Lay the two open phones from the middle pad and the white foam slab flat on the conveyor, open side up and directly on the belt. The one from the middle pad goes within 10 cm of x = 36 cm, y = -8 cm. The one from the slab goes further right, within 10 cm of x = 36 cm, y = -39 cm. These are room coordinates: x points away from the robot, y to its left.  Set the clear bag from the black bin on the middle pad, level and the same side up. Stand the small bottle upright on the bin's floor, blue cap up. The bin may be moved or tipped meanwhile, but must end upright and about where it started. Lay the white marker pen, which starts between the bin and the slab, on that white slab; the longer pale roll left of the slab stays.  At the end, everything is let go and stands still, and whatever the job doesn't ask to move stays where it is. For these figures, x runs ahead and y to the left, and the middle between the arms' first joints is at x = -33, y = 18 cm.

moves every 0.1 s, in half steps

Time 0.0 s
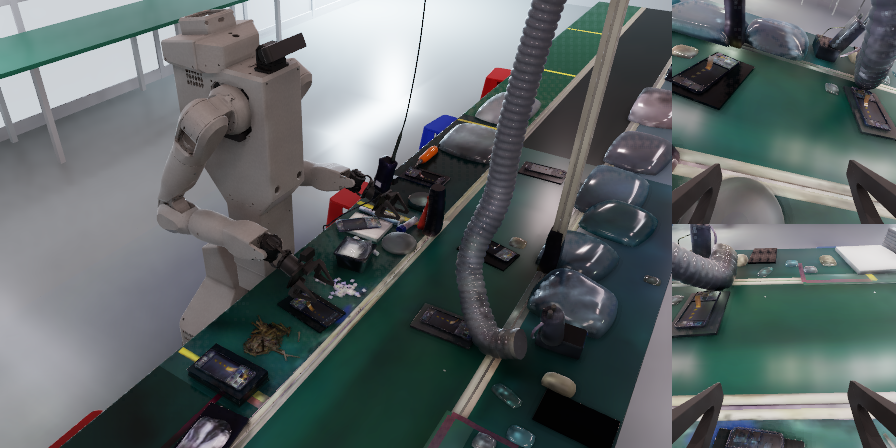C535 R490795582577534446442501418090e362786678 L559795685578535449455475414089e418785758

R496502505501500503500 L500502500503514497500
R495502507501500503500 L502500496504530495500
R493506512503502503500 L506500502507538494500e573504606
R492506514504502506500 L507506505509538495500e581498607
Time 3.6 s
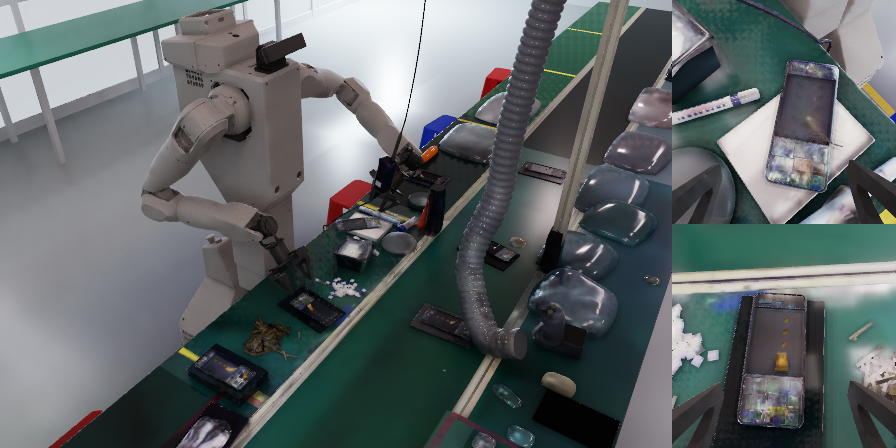C535 R471811607553574458439499421090e347777683 L533807721439576476467503594089e511738821

R500500506e491500485 L486500507501516498500e528470501
R500498504502502501500e488500482 L501494507502512494500
R501498503 L508492506502510494500
R501498498 L497498507502514496500
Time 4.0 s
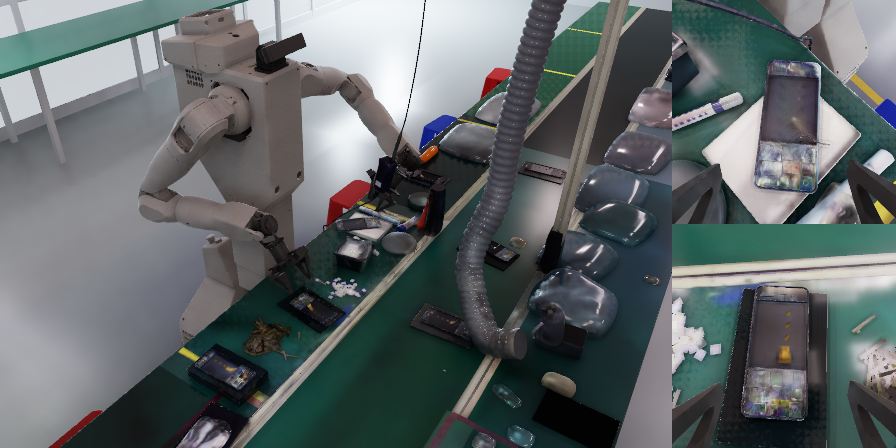C535 R470811608552575459438500421090e346777682 L532808723439577484476501597089e514734822

R499498502 L491500507502514496500e520478499
R499500502502500501500 L491500507502514496500e522474498
Re492502482 L503492503502510494500
Re493502480 L512490496
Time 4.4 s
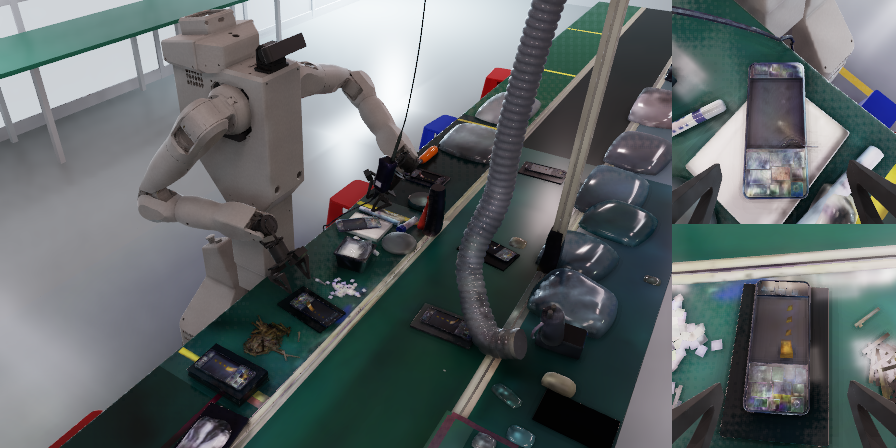C535 R469812609551576460438501422090e345776681 L530808725439579490484500599089e517731822

R503496497 L502494494
R504494495 L500498496
R505494498
R505496498
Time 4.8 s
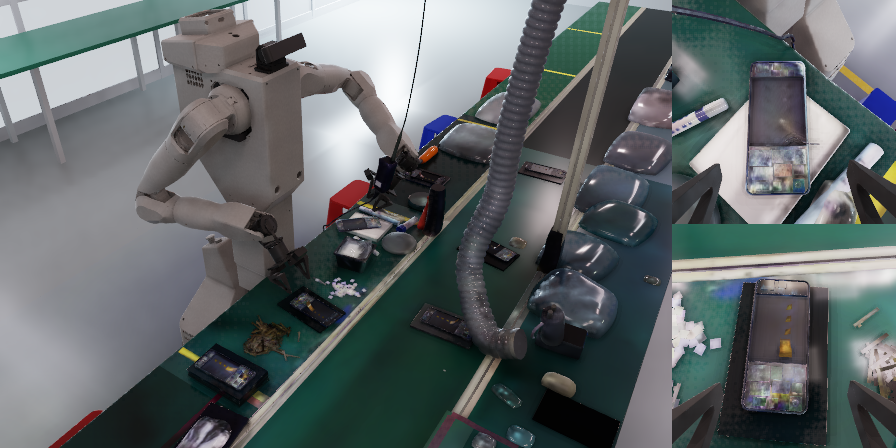C535 R469812609551576460438500421090e344776679 L530808725439579490484500599089e517731821

R503496497
hold
hold
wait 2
R514518493498502499500 L491522496498500506500
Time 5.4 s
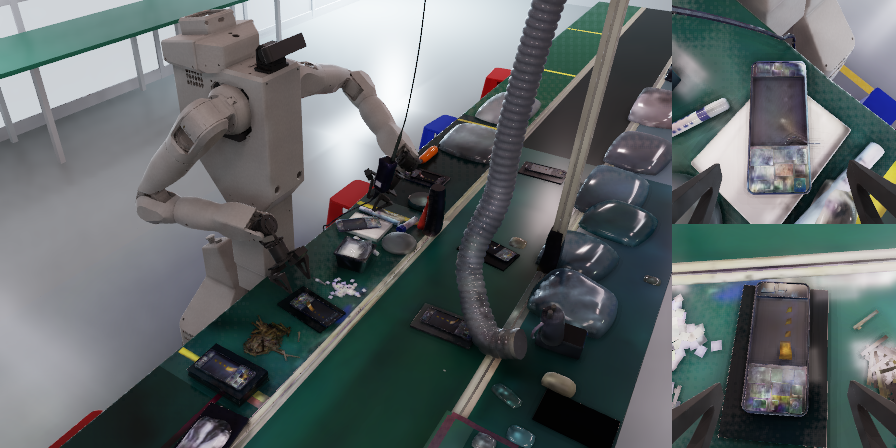C535 R470812609552575460438500421090e345777679 L530808725439579490484500599089e516732821

R528538484498504499500 L483542493498500510500
R539554479500506500500 L477558488497498512500
R540554477e537528472 L477562488497498512500e493540480
R541552478498504499500e533526466 L479558489497498512500e499532480
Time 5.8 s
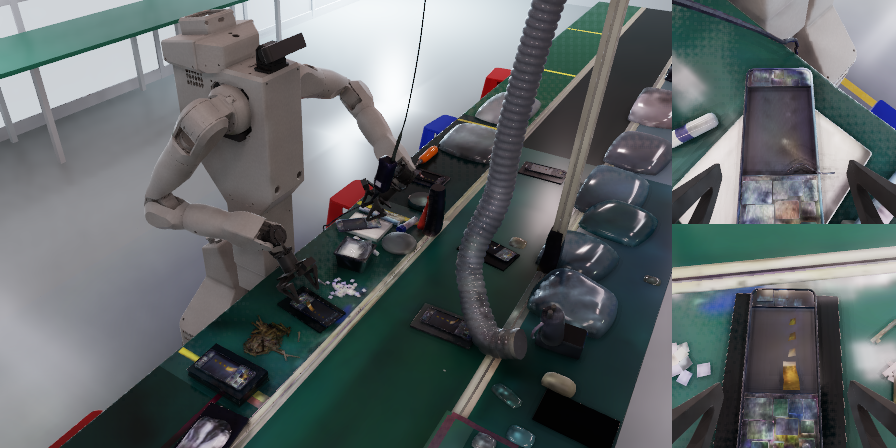C535 R477821605551575457435501424090e352781677 L524819723432573490485499599089e514741818

R539552479498504499500 L489552489496498509500
R524544479 L500538489
R515538489 L495532491
R506528496e499504476 L494522498e507500494
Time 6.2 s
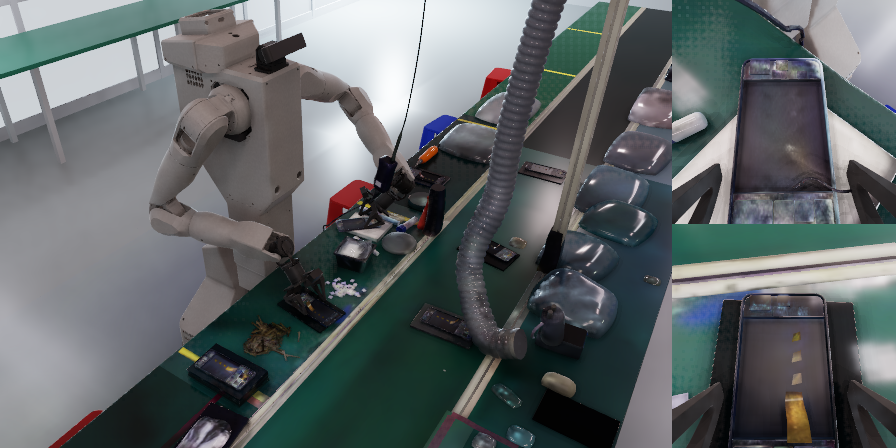C535 R482829602550574455434500425090e356784673 L522827722430570488484501599089e513745815

R503520499e493502475 L499514497e512492496
R500510500500500500465 L510504502501500498465
R497504497499500502465 L513502505501500498465
R496504500501500503479 L508502506501498498479
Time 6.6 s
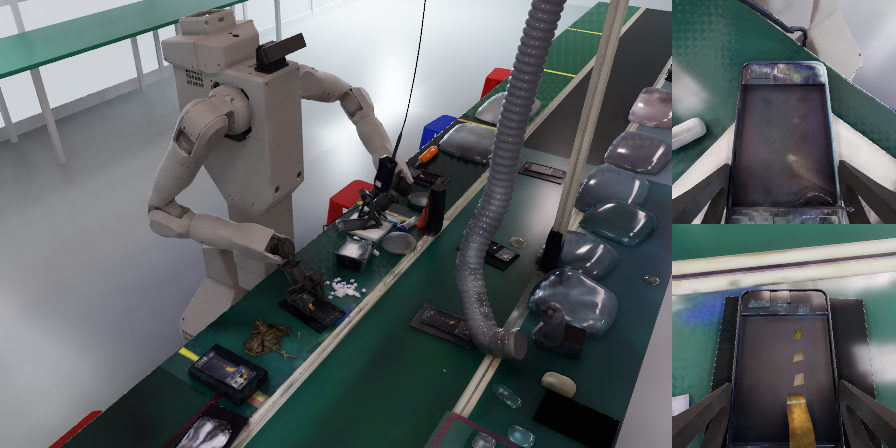C535 R483830602551574456434500425076e355785671 L521828721429570488484501599076e514745815

R496504498500500500480 L507502505501498498480
R498504499500500500480 L507504505501498498480
R498504499 L507504505
R498490499 L508484507
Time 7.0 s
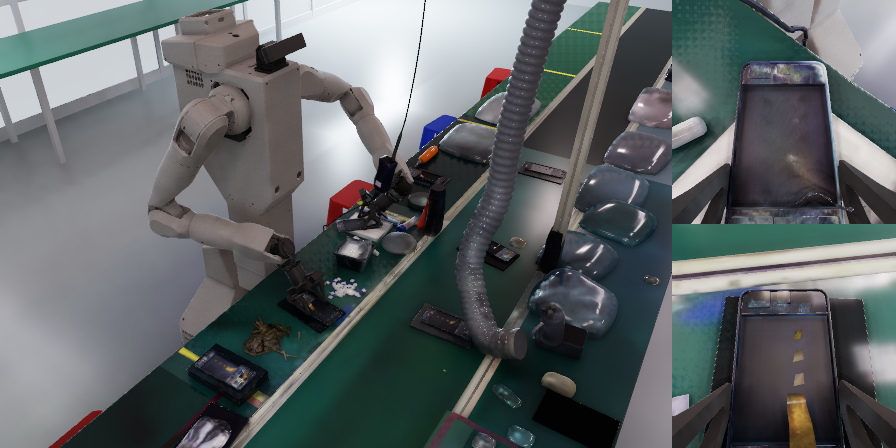C535 R483830602551574456434500425076e355785671 L522827721430570488484501599076e515744815

R498474499 L509464510
R504456495 L515444528
R513442490e508506481 L515436537
R516444487e509508473 L515446543
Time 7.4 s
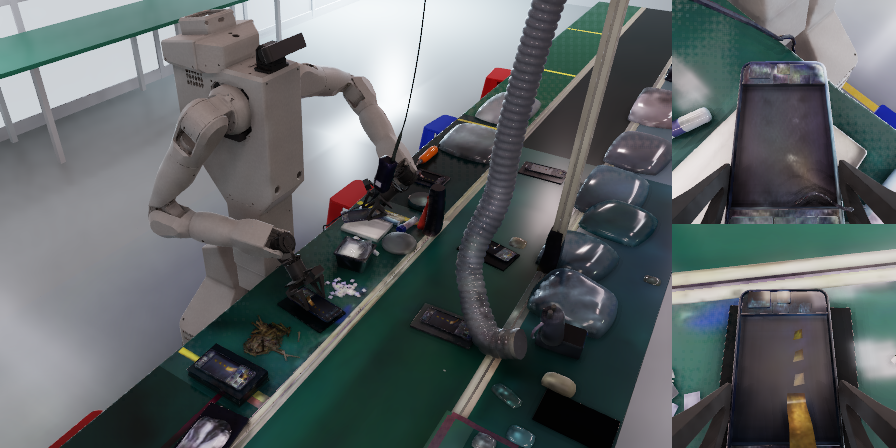C535 R483824602549575456434500425076e356785670 L526818727431571487483501598076e517735819

R519448486 L513456538
R512468492 L501476520
R507486499 L493490506
R503496499 L488498497
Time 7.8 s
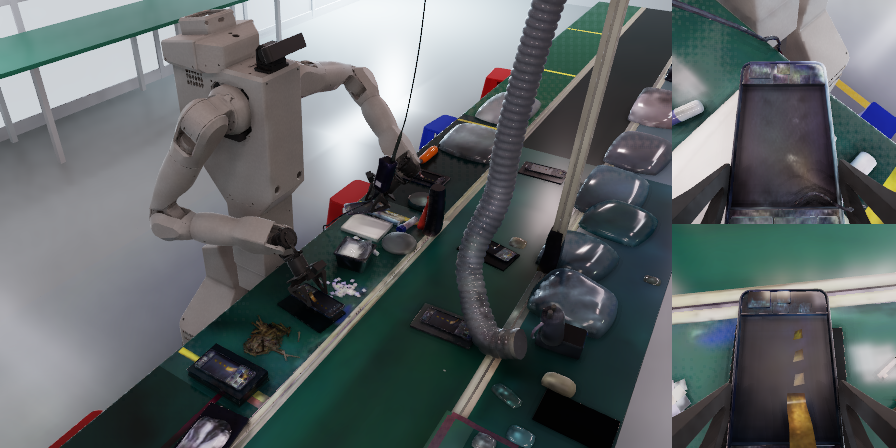C535 R484819600550574456434499425076e357786668 L529814731432572488483500599076e519727822

R501496498 L489498495
R501496498 L491498496
R502496501 L491498496
R502496501 L491498496
R501496498 L495498496
hold
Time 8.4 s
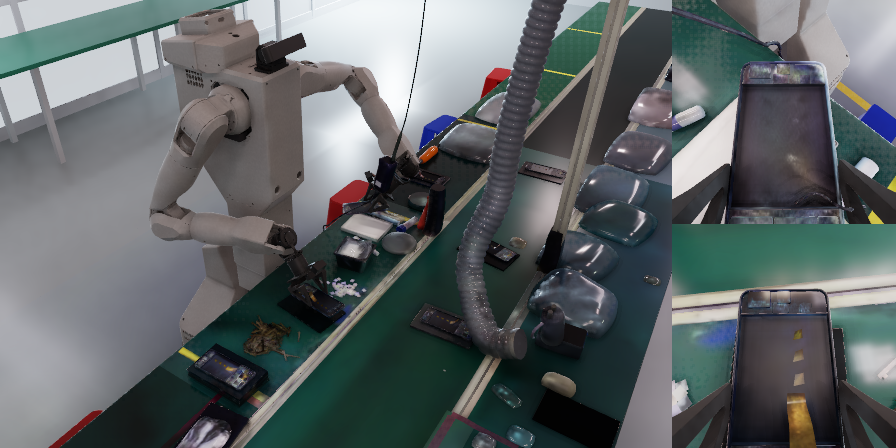C535 R484819600550574456434499425076e357786667 L527814730431571488483500599076e519727822

hold
hold
hold
R517500481 L493492495
R535502462500498500490 L488484493502500501490
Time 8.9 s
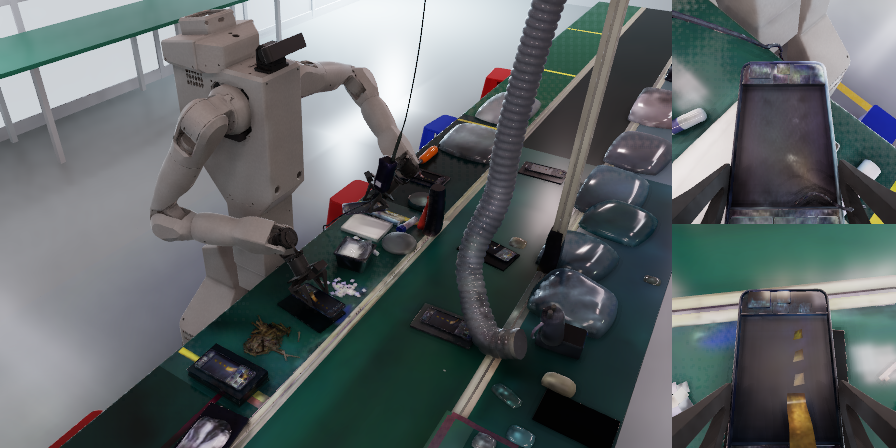C535 R486819599550575456435500424076e359787666 L526813729430571488483500599076e519727822

R551498445499498497490 L479474489
R554496438497498497490e540520419 L477470486504500500490
R552498441496496498490e536516413 L474464485505500498490
R550500436494496500490 L471462482505500498490
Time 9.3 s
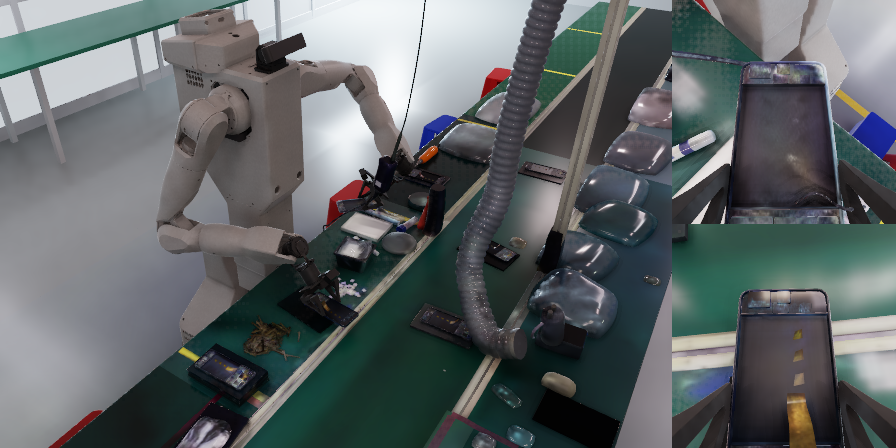C535 R496820588552574457436500423076e367791653 L521807726430571489483498598076e519725822

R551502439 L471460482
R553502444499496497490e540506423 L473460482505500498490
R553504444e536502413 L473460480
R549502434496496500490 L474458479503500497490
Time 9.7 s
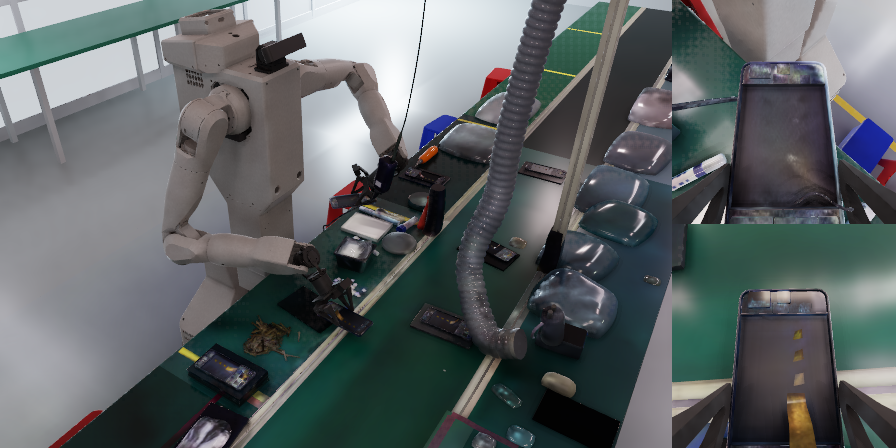C535 R506821579555573459438501421076e375792640 L514800722431572491482495598076e520723823

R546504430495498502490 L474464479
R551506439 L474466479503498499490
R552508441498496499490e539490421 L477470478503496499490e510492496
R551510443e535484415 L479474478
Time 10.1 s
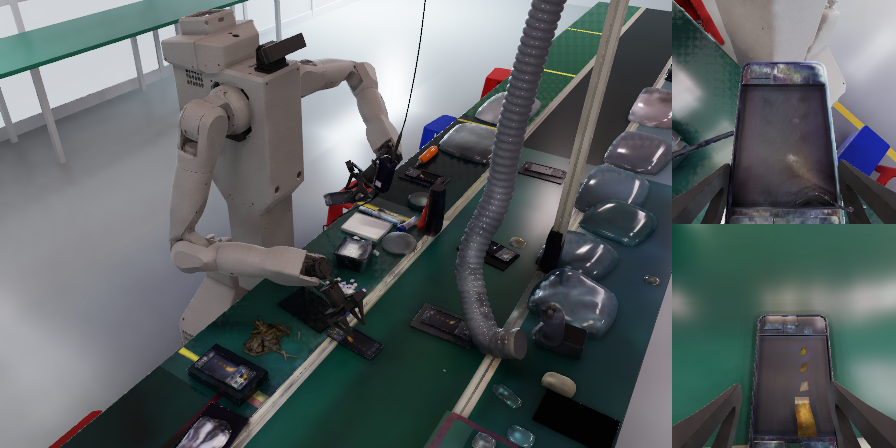C535 R516823569556572459440502420057e384792628 L508794718431572491481493598076e521722822

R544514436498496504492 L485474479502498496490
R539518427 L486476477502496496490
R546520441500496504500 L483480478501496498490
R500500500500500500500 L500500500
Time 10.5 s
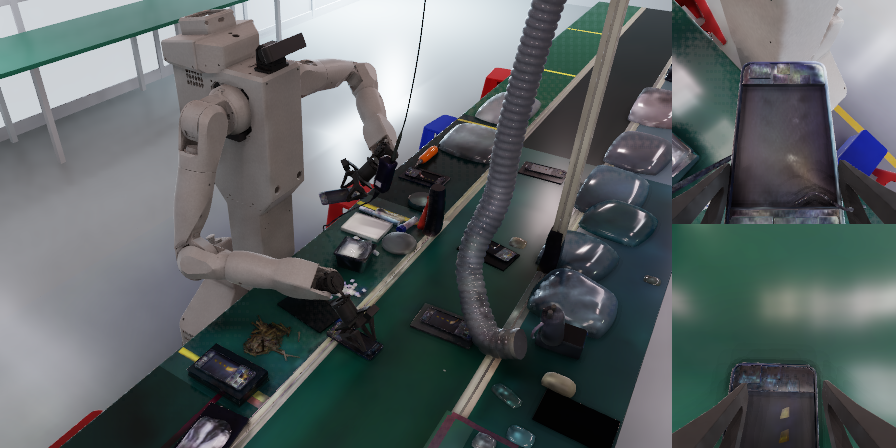C535 R524825557555573459441500419054e391789617 L505790714432572491479492597076e522723822

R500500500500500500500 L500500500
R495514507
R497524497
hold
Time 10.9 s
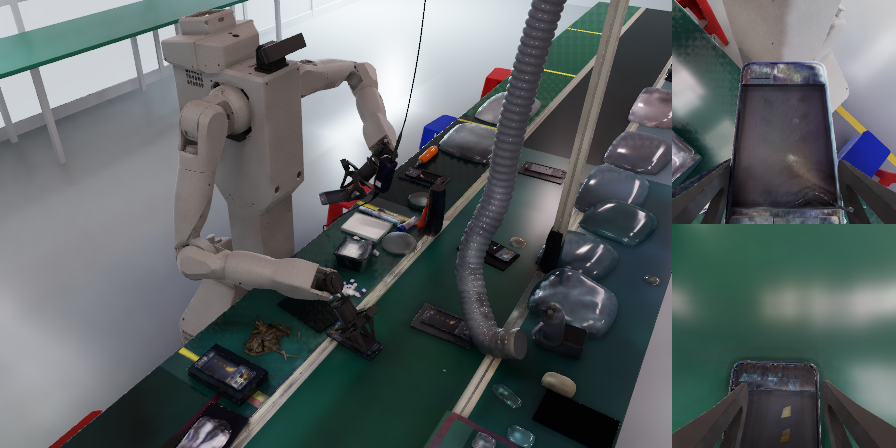C535 R523826558555573460441500419054e391789617 L505790714432572490478493597076e522723822

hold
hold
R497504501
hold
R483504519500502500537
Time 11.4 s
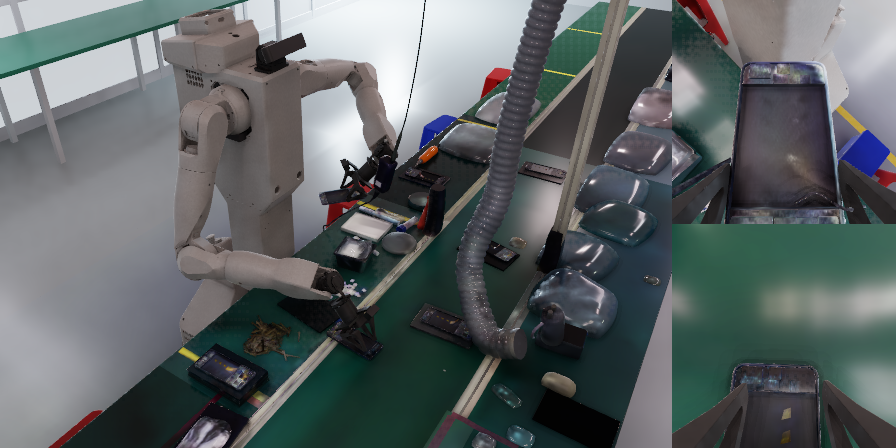C535 R523825558555573459441500419060e390790618 L505790714432573490478493597076e522723822

R468506536499504502537
R458516550501504503523
R455528553501504503500e447500519
R468534535e458492498
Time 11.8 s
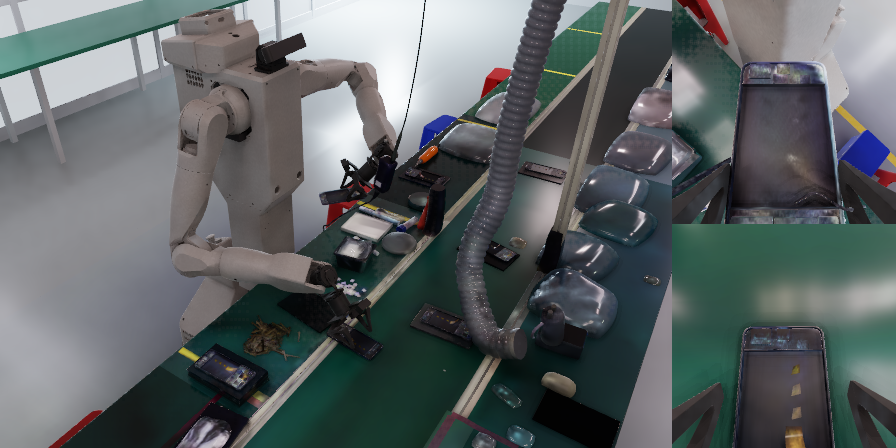C535 R517828566554573458438500421090e385791623 L505790714432573490478493597076e522723822

R482534518
R489524495
R492518493
R495514496502500501465e492492482
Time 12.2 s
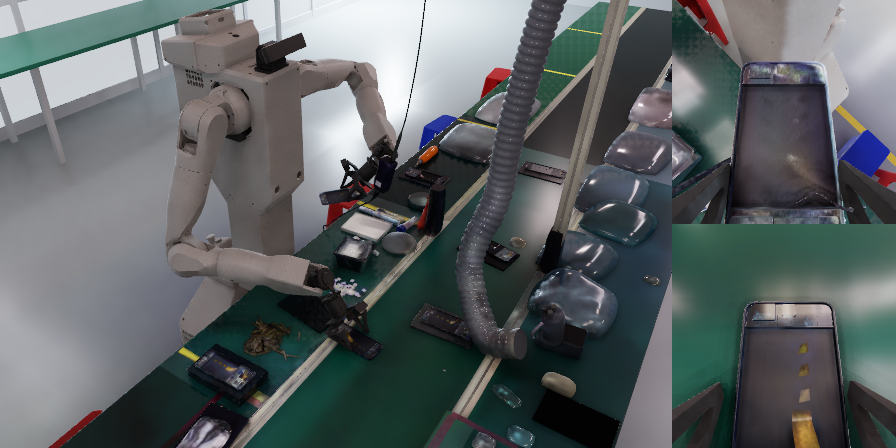C535 R515832567554573458438500421083e382790621 L505790714432573490478493597076e522723822

R497506497500500500465e492492482
R498502499500500500478
R497502497499502502479
R497502497499502502479
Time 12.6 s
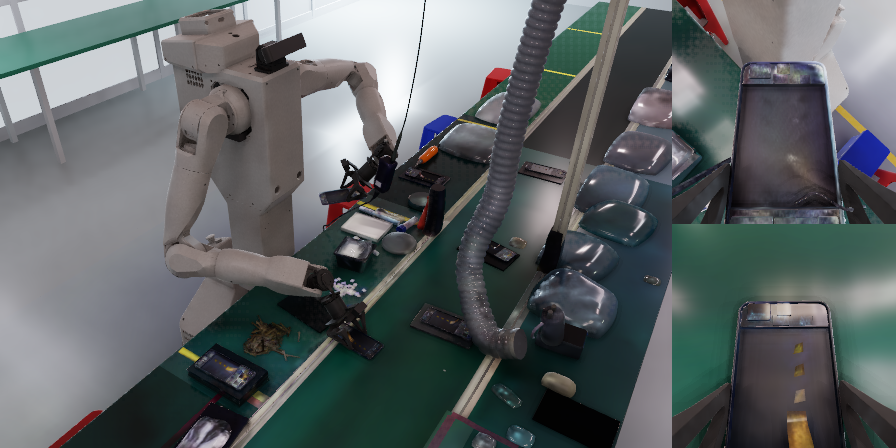C535 R515832567554573458439500421076e381789619 L505790714432573490478493597076e522723822

R497502497499500502479
R500486494
R503468493
R514460486
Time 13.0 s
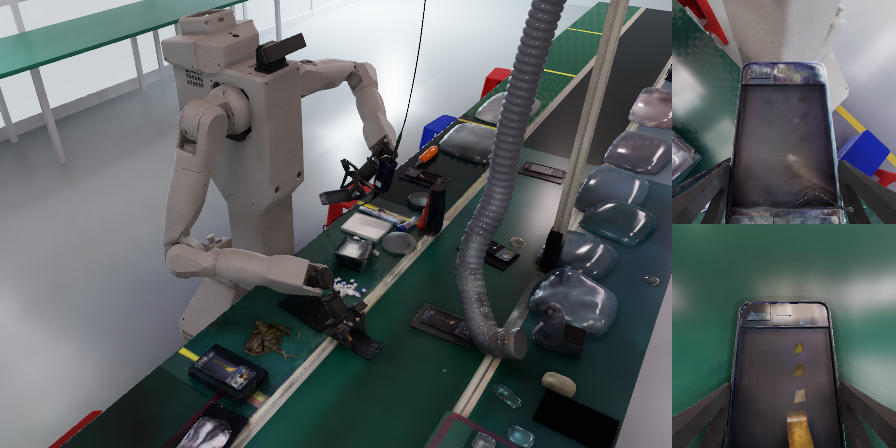C535 R515831567552575458439498421076e381789618 L505790714432573490478493597076e522723822

R524454478e514488460
R522464483e511488463
R512476486
R503490493
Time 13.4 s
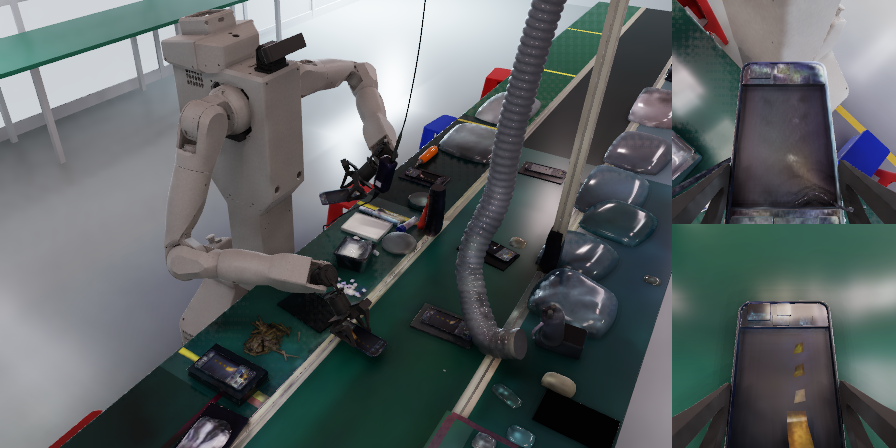C535 R517825563552574458439499421076e383787614 L505790714432573490478493597076e522723822

hold
R503496503
R503498503
R503498503
hold
R517498485 L494498493503498499490
R532500470500496500490 L487494488503496497490
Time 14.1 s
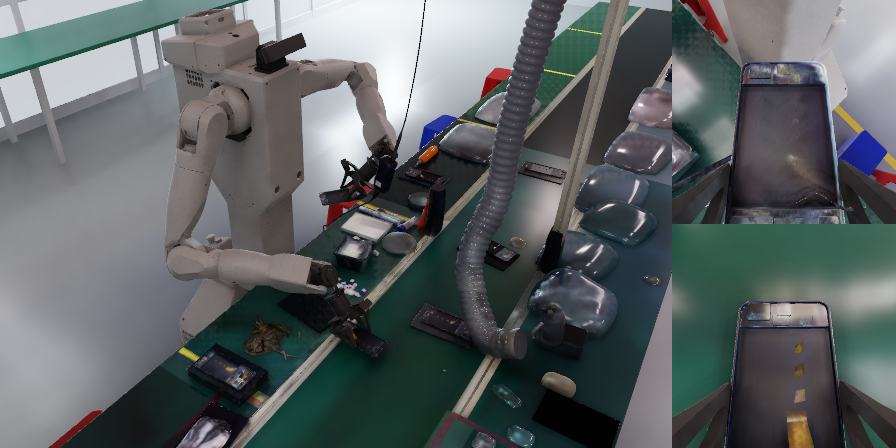C535 R519826563553574459439499421076e385787612 L505791714433573491477491597076e522723822

R545498454e538480444 L480490481502496496490
R550490443498496499490e542474435 L475488477500494496490
R549490438498494499490 L476490473500494496490
R545494432 L478490476502494496490
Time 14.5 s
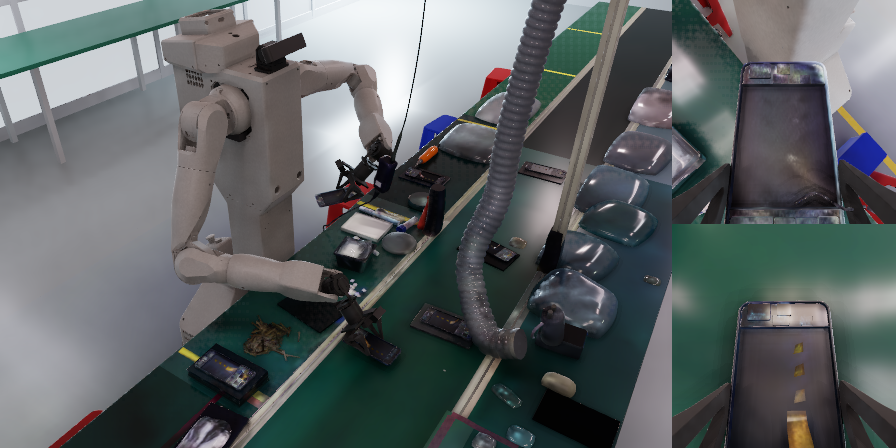C535 R528827555554574461442500419076e392784604 L501789710436576489472490595076e522725821

R535508452 L478490474500494496490
R525520476e523484470 L476490473500494496490
R513520490e508486475 L476492473499492497490
R502520494 L477492471499492497490
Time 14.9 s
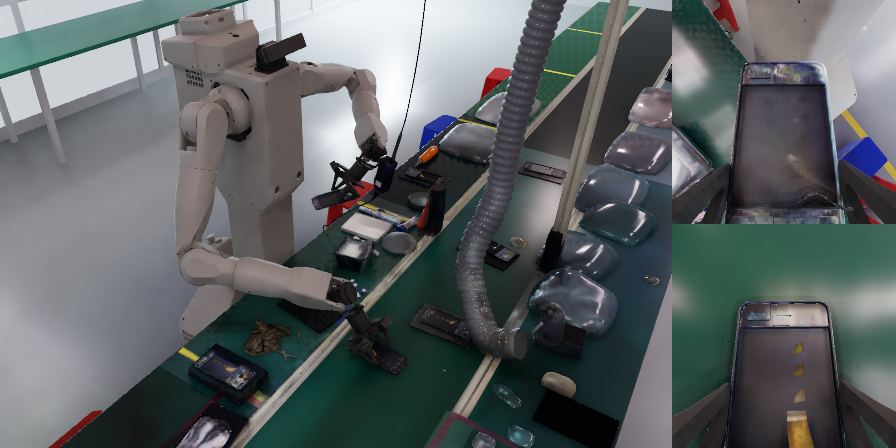C535 R532832552555575462443500418076e397782600 L497788706438578487466490594076e521729819

R500504485498500499515 L478494474499492497490
R501498487498500499515 L479496472499492497490
R500496489498500499513 L480496470498492499490
R500498494e497490481 L480496470498492499490
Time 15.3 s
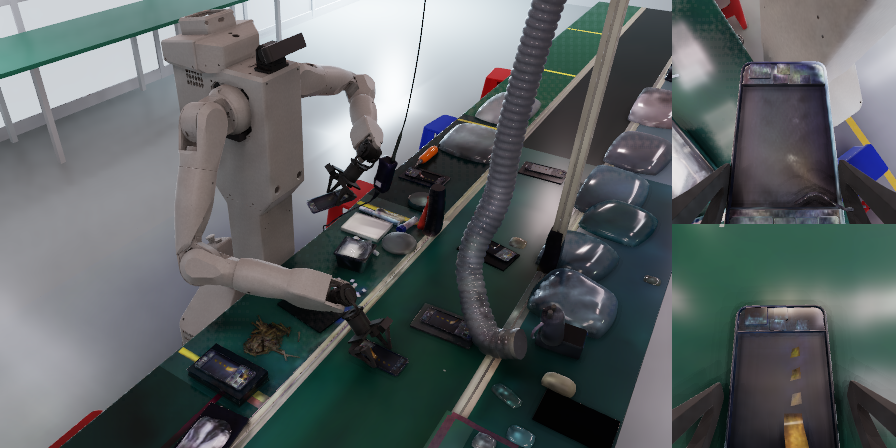C535 R533831551555573461443500418089e397781599 L494788701441579484461489591076e520734817

R491472501e485486479 L481496468496492498490
R481444503 L482496471497492497490
R475430518501496498500 L483496473496494498490
R468442535503492497500 L484496476498494499490
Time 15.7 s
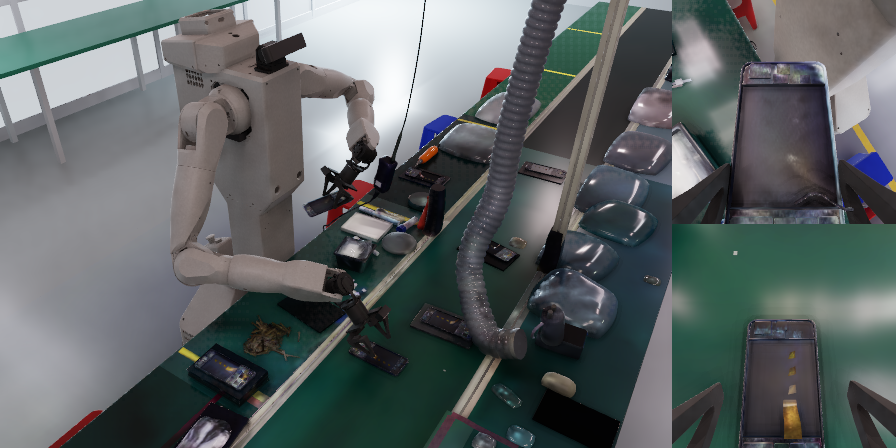C535 R531819552557572461444501417089e392779595 L490787696443579480456490589076e519739815

R461460542503492499500e444478477 L488498478498494499490
R458468545503490499500e440472471 L488498478496494498490
R458462543503488497500 L488498478496494498490
R460460540503490497500 L487498479
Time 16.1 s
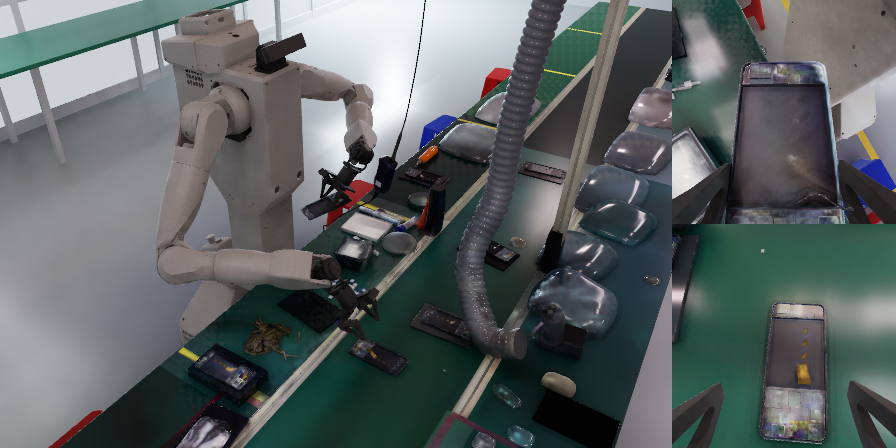C535 R523811561561572467449503414089e382775591 L488788693444580477452491587076e518742814

R459462546503488497500 L485500479497496501490
R457466552505488498500e443458466 L488498476496494500490
R458466550505488498500e443450459 L489500478498492499490
R456462538501488498500 L486500477497492501490
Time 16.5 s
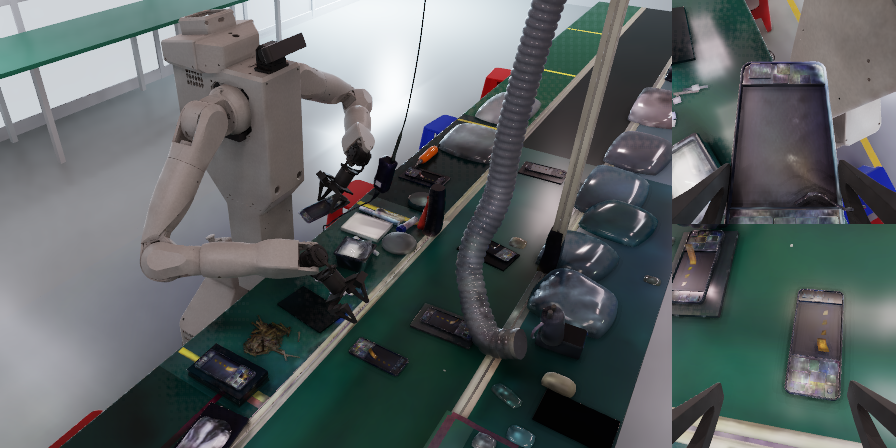C535 R516803570565571474457507410089e372768587 L487788689446580474447492585076e517746811

R458456539502488496500 L484500472496492500490
R469480533503492499500 L487500479
R470488537502488501500e465456470 L484500481497496501490
R465480542503486499500e459444462 L486502477497492501490
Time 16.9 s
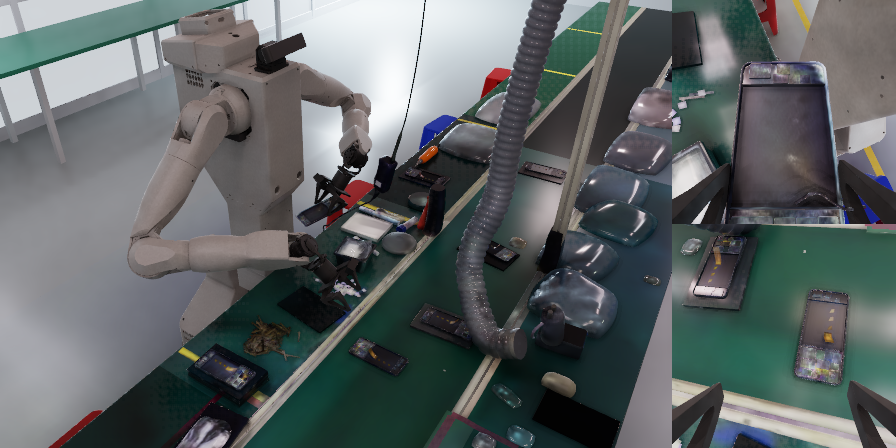C535 R511797578569570480464509407089e364762583 L485789685447579471444492582076e515750809

R456470549503480499500 L482502469496490500490
R456466538499480497500 L482502469496492500490
R454480548500476500500 L480504470495492502490
R453486552500476500500 L482504469495490502490
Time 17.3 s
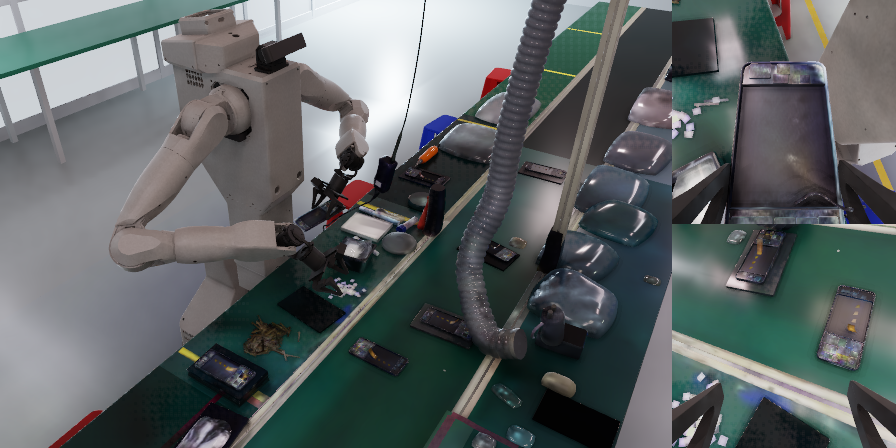C535 R503790588573568492479511403089e356750577 L482790679449579465438495578076e512756806

R452486554500474500500 L482506471495490502490
R451490551497474501500 L484506472496490500490
R452490549497472501500 L484508472497492501490
R453492552498470499500 L484508472497492503490
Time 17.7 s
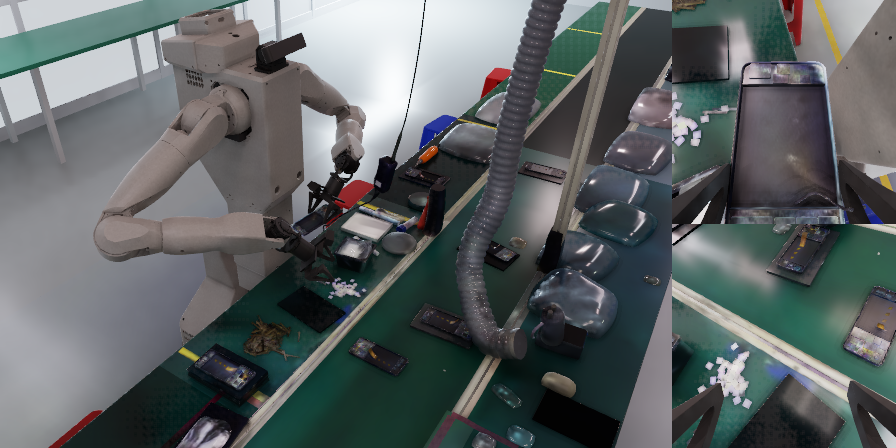C535 R495786599574567506499510401089e349737572 L479791674451578460433497575076e509761804

R452496554497468501500 L487506469495490502490
R449500555497468503500 L486508471495490502490
R451500556497466501500 L484508472495490502490
R452500554496466500500 L484508470495490502490e463532485
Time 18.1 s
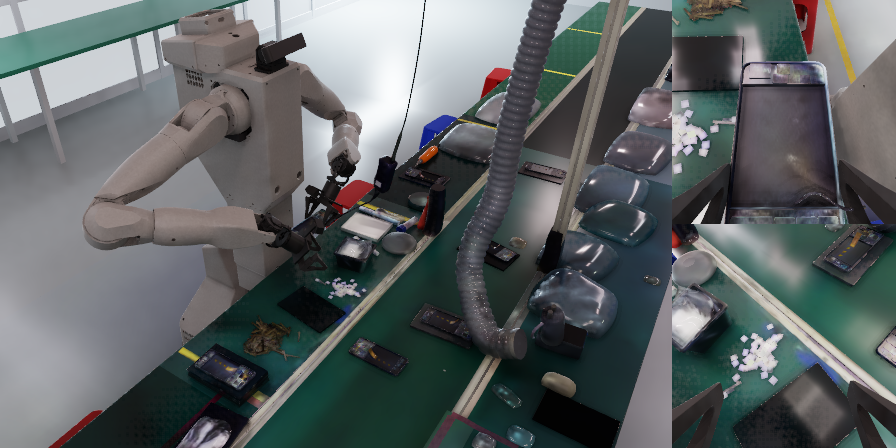C535 R487784610572566522523508403089e345725568 L478792669454576454428499570076e505766801

R453506552496466500500 L484508472497490503490
R454506555497464501500 L482508471496490505490
R451506556497462503500 L484506470495490502490
R454506555496464500500 L484508472495490502490
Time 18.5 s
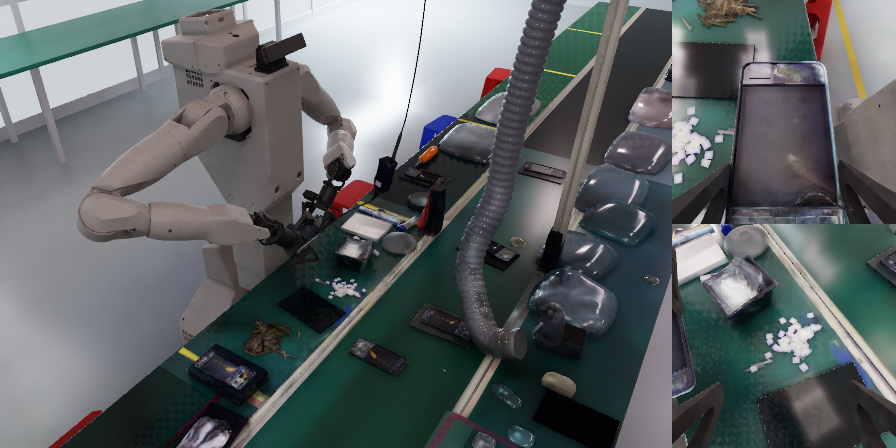C535 R477785622563567538548505412089e344718566 L476794663457574449423500564076e499771798

R456504553496464500500 L486508471495490502490
R456504553496464500500 L484508472497492503490
R476502531498478499500 L488504482
R480500527498482499500 L492502484497494501490e470518490
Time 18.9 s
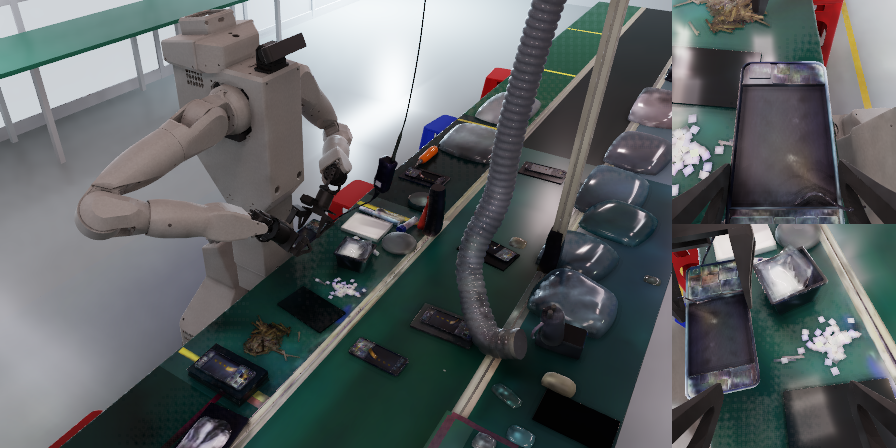C535 R470785631554568549566503425089e344716565 L474796659458573446420499561076e494775795

R477502530498480499500 L493504484496494500490e465518490
R474502532500478500500 L488504482497494503490
R485500522500486500500 L486502488
R489500515498490499500 L494502489498496499490
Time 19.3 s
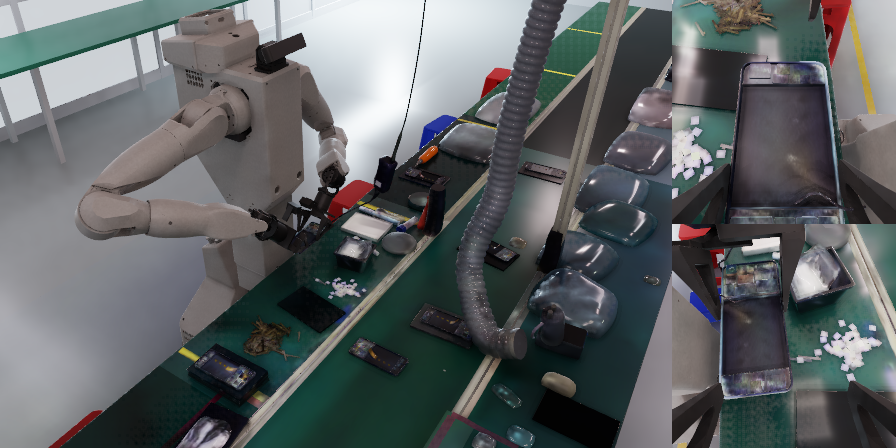C535 R466786636548569555574501433089e344716565 L473797657460572444418500558076e490777794

R489500517498490499500 L496502490
R486500518502488501500 L495500491
R489500515502490501500 L495500491497498501490e476510495
R493502512500492500500 L494500493e474510496
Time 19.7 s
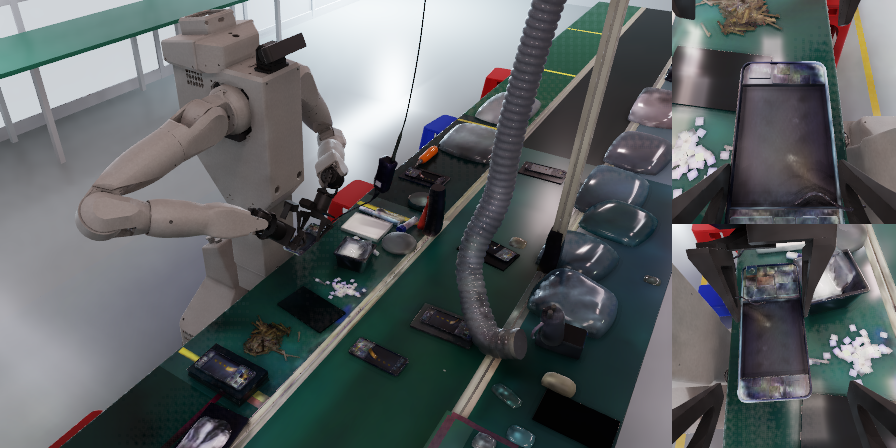C535 R464786639543569558579501439089e344717566 L473797655462572442417501556076e488778793

R490502513500492500500 L492502494
R489500515500492500500 L492500494499498502490
R494500510 L496500494
R498500506 L495500496
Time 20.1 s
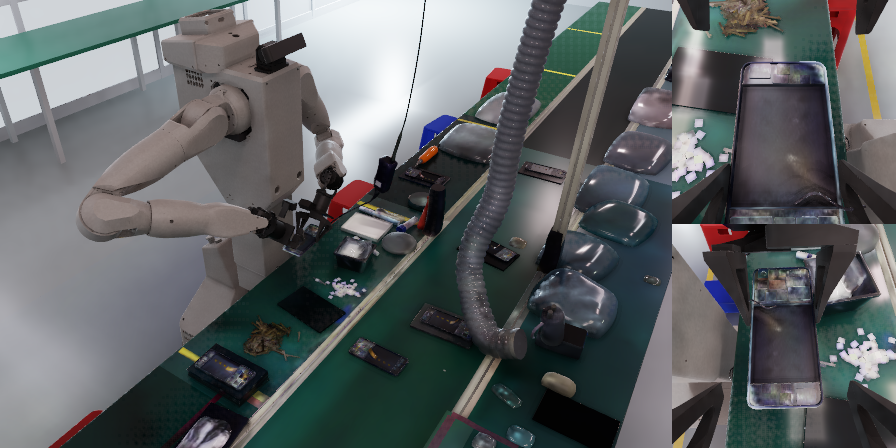C535 R462786641541570559582501442089e344718566 L472797654461571442417500555076e486779792

L497500497
hold
hold
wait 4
R508516512
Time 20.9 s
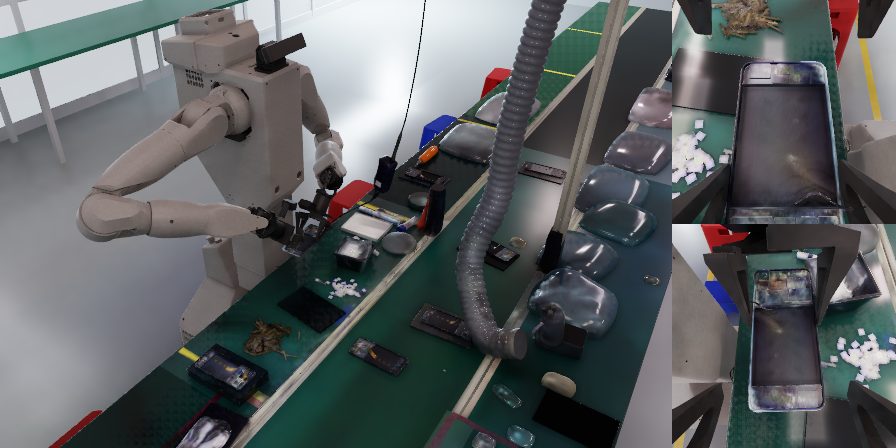C535 R462787641541570559582501443089e344720566 L472797654462571441417501555076e485780792

R517534522500496500500
R522542531
R527542528
R521532522
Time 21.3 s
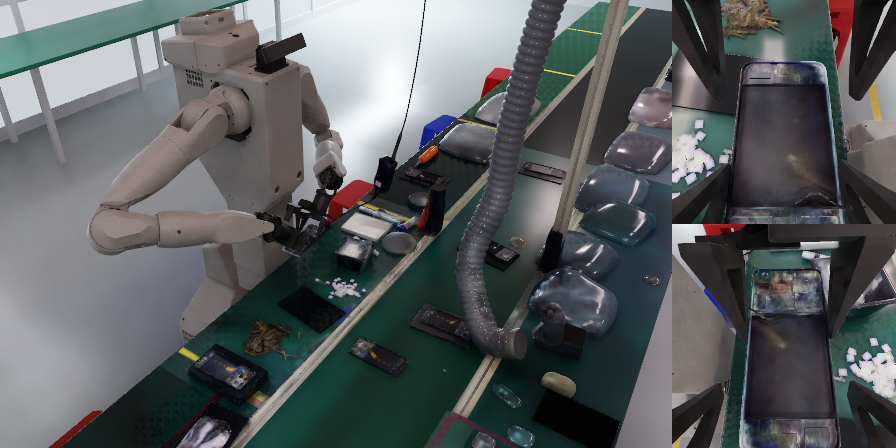C535 R466794647540569561583501444089e346732571 L472797654462571441417501555076e485780792

R515524515 Le481506499
R510518508500498500500 Le479506498
R508520506 L496498500
R506514500500500500465
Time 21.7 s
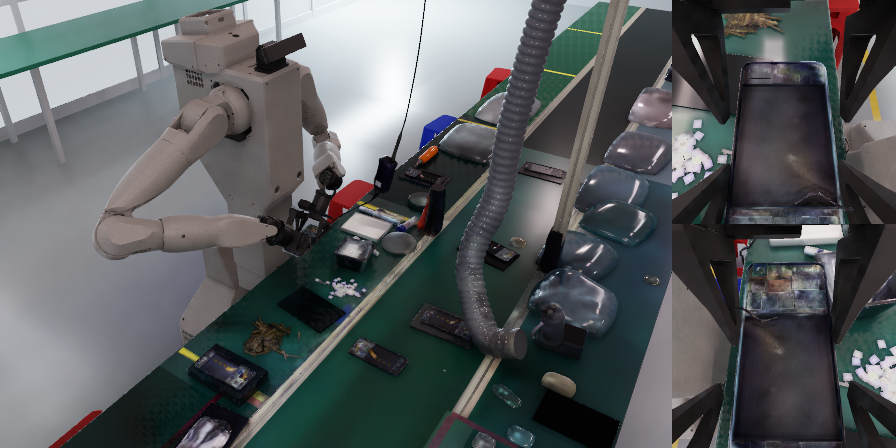C535 R467798649539569561584501445083e348738573 L472797654462571441416500555076e483780792

R504506502500500500465
R500502500500500500479
R500500500500500500479
R500500500500500500479
L500498500500502500516
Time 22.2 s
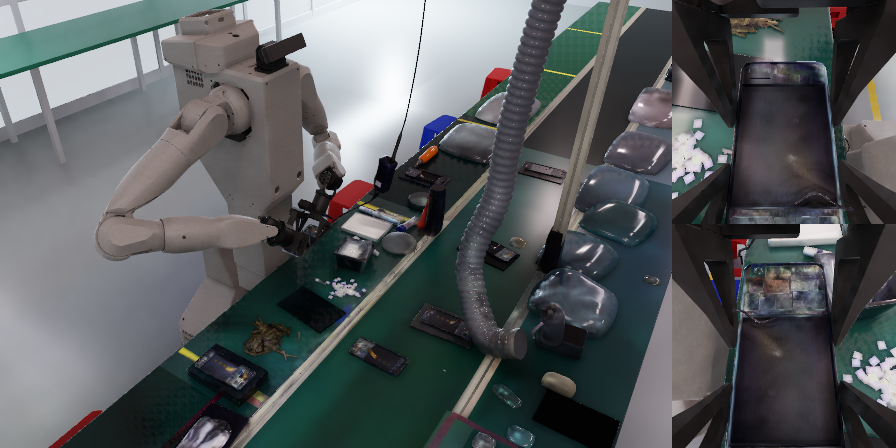C535 R467799649539569561583501445076e348739573 L472797654462571441416500555076e483780792

L500498500500502500516
L499500502499500502514
hold
hold
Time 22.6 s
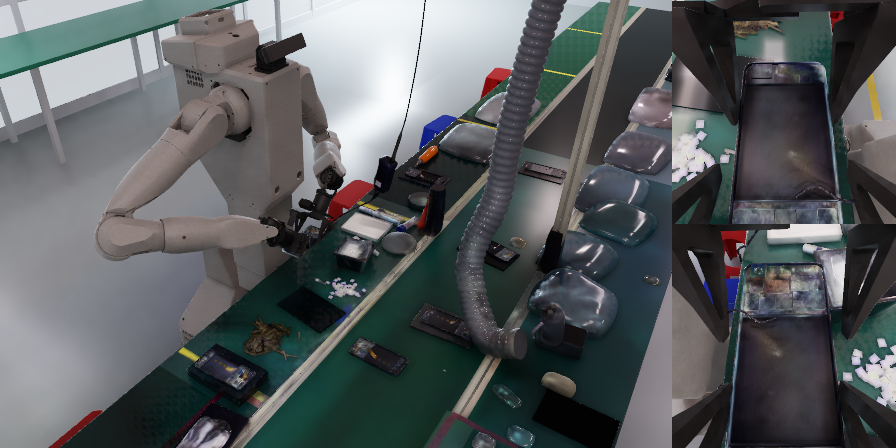C535 R467799648539569560583501445076e348738573 L472797654462571441417501555089e483780792

hold
hold
R490500472 L505486509
R480502444 L511470520
R473506433 L512464522497498501500
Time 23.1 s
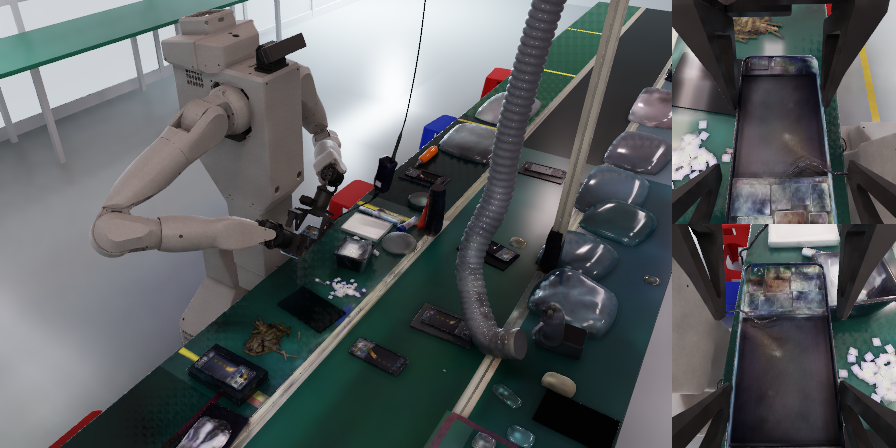C535 R466798643540568562584501446076e347733571 L473793656461570440416501555089e482780793

R484512429 L516470530497496503500e480488528
R496510431501502503490 L512474535497494507500e464486535
R513508427 L506476537495490513500
R519510423499504502490 L504480538492490514500
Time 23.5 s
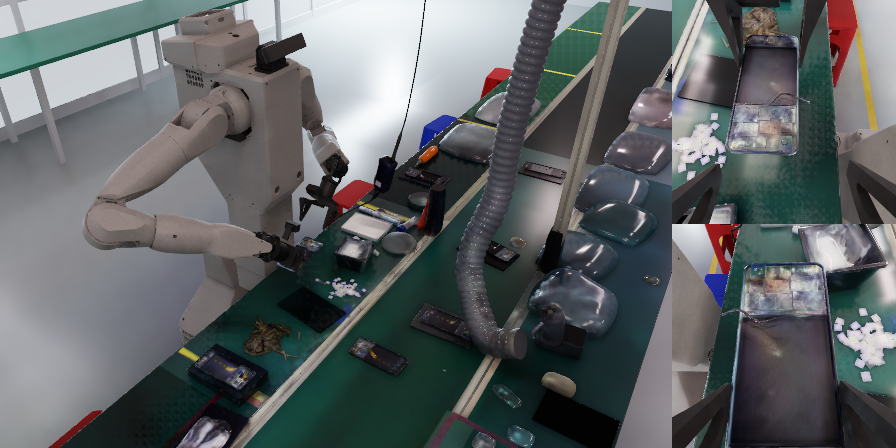C535 R465801630538569562583503445076e345725568 L477787661461566435413498550089e477777800

R526508426 L507486542492488514500
R526506426501506498490e504506502 L509490542494488515500
R526506426503508499490e504508502 L507490542491486516500
R520512430504508502490 L505492541491486518500
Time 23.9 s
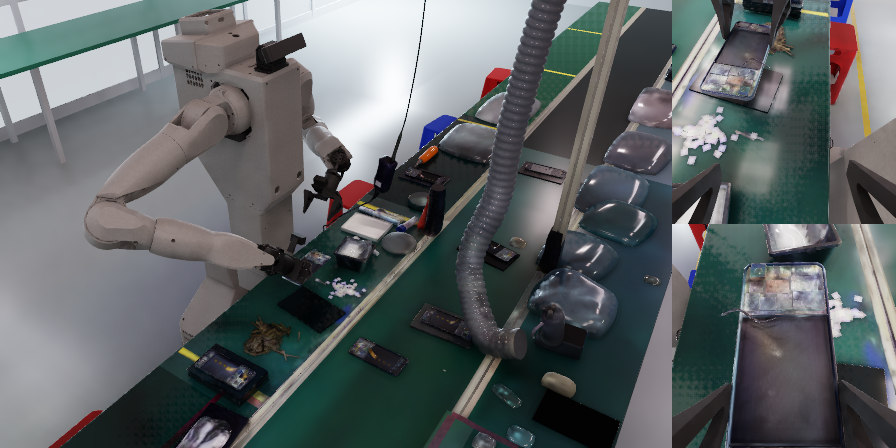C535 R470802614541569560581502442076e346725567 L480784669462558428410493542089e466771809

R511518435503510503490 L507492542491484518500
R518512430500514500490 L509492542492484519500
R519510428501514498490 L510492539493484517500
R518510425501516498490 L513494538494484515500
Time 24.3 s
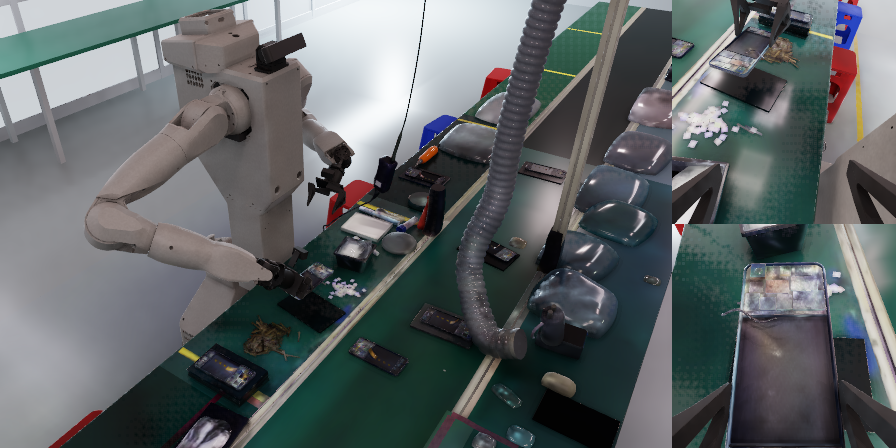C535 R472805602545568558576504436076e347726567 L484782677464549420407485533090e453765816

R517512423500520500490 L516494535495482513500
R515512426500520500490 L518496535497482512500
R513512427500522500490 L519498534499482513500
R511514427498524499490 L523498533499482513500
